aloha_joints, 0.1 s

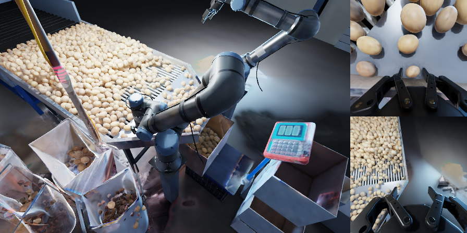R joints -73 -54 -111 -76 82 14, 376 -447 638, 50 1 -87, 1 -100 -1, 87. L joints -63 -61 -160 -49 90 61, 228 355 227, 0 0 -100, -56 -83 0, 59. Camera -318 678 1110, 43 -48 -76, -75 -66 -1
[-1.095, -1.061, -2.793, -0.851, 1.570, 1.061, 0.68, -1.272, -0.935, -1.942, -1.326, 1.439, 0.245, 1.00]

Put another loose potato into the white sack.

[-1.099, -1.056, -2.791, -0.857, 1.572, 1.060, 0.20, -1.272, -0.935, -1.942, -1.326, 1.439, 0.245, 1.00]
